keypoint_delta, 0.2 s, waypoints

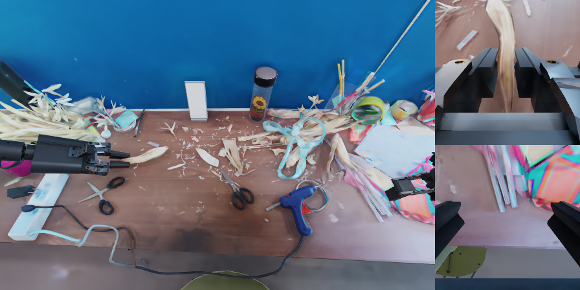R 427 436 137, 0 100 1, 100 0 -1, 78. L -310 494 278, 72 65 24, 21 12 -97, 17. Camera 541, -3 83 55, 100 4 0

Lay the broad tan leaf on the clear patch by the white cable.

R502499500500500500500500500 L500512500499499505501501496
